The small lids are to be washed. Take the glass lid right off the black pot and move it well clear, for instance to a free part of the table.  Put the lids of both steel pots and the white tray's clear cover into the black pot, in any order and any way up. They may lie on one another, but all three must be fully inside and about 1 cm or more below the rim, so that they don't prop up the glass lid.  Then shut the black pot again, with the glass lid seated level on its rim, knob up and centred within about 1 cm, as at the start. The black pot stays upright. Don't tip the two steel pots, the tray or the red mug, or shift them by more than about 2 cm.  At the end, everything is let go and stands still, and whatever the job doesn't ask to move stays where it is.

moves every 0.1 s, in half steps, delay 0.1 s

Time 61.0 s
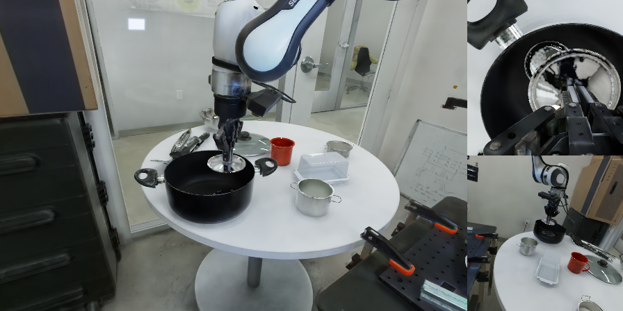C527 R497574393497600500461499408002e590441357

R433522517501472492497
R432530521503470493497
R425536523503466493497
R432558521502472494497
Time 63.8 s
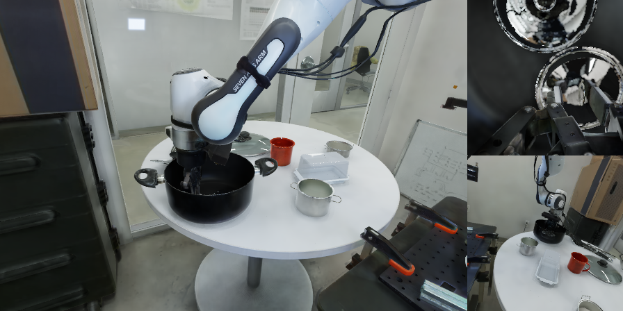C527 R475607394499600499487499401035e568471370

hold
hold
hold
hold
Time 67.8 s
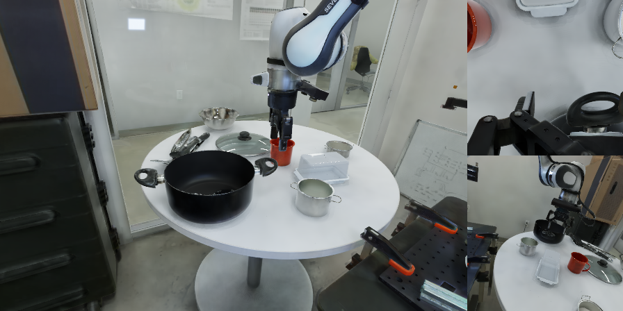C527 R536576417503600500512499401082e605436358

R587496519502486507500
R572496513502488507500
R575498516502488507500
R579500518503486508500
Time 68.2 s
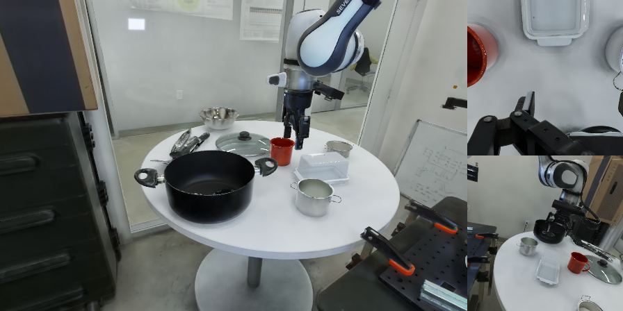C527 R548576421502600499516499401082e609435357

R588502521504486506500
R575502518504488506500
R576504519504490506500
R573506517504492506500
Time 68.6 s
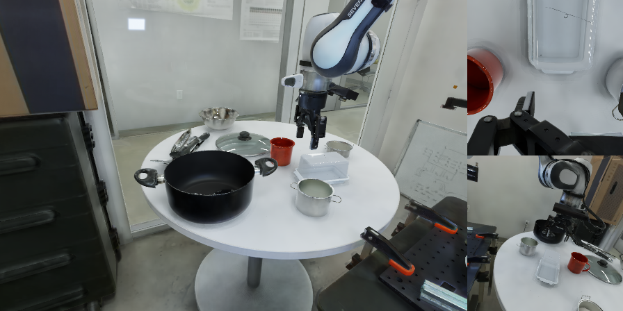C527 R559578425502600499521498402082e612434357

R571506517504494506500
R564506516504494506500
R550504510504496506500
R538506508504496506500
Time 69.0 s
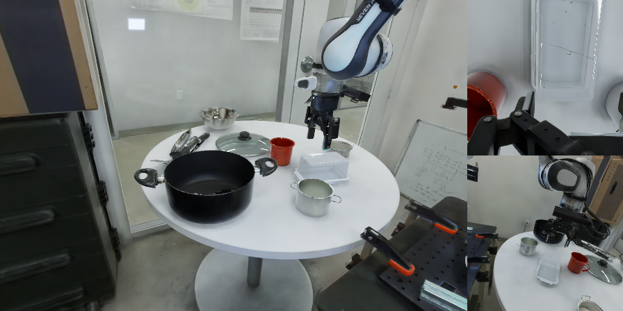C527 R569580428502600499523498403082e615434358

R528508504504496506500
R523512502504496506500
R520512503502496505500
R519514505502496505500
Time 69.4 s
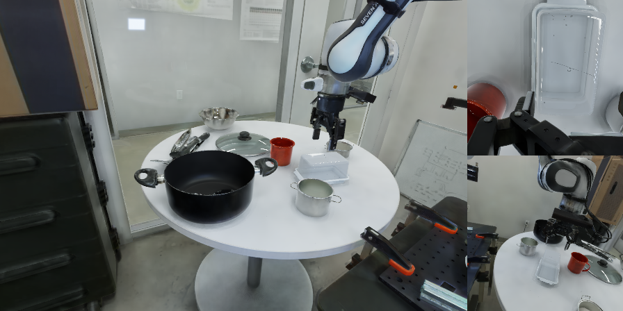C527 R573581429502600499523499403082e616434358

R519516507504496506500
R519518507504496506500
R517518506504494506500
R511514504502494505500
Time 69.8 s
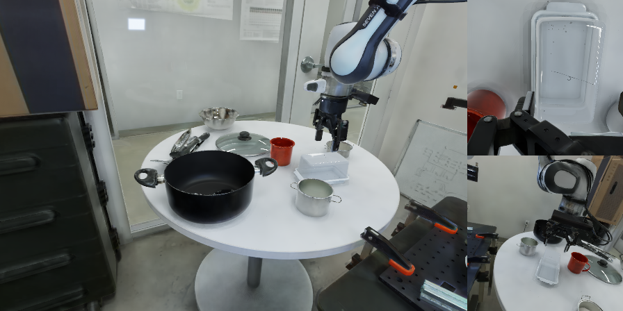C527 R575582429502600499522499402082e616435359

R507510503504494506500
R505506504504494506500
R503504503504494506500
R503504503504496506500
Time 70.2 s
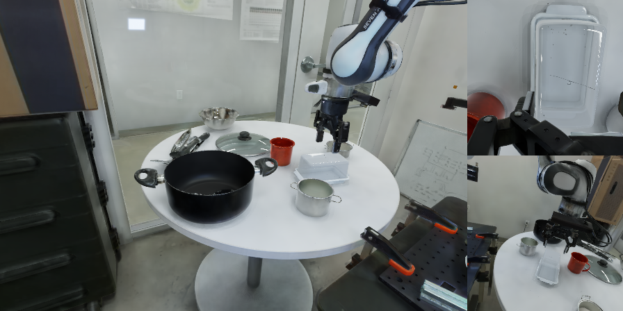C527 R576583430502600499523499403082e617435360

R504504501502496505500
R501504498
hold
R494500498
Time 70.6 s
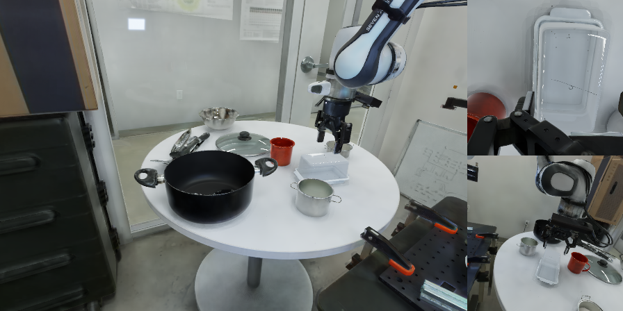C527 R577584430500600501525501403082e617435360

R494498498
R496498499
hold
hold
